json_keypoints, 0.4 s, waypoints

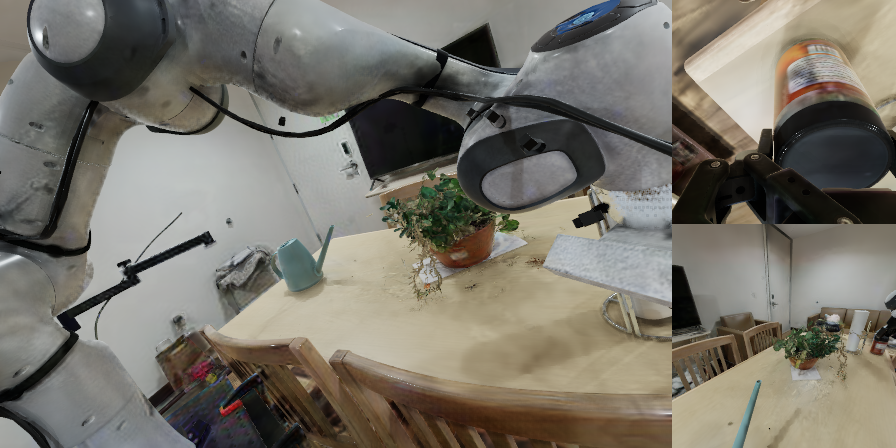R 575 -473 103, 29 -9 -95, 30 95 0, 75. Camera 159 -549 426, 47 85 -22, 75 -52 -40
{"arm": {"points": [540.2, -462.6, 217.8, 560.7, -518.4, 103.2, 589.5, -427.9, 103.7]}}

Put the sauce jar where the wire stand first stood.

{"arm": {"points": [539.7, -461.8, 257.1, 566.2, -498.1, 142.6, 582.7, -446.4, 142.9]}}
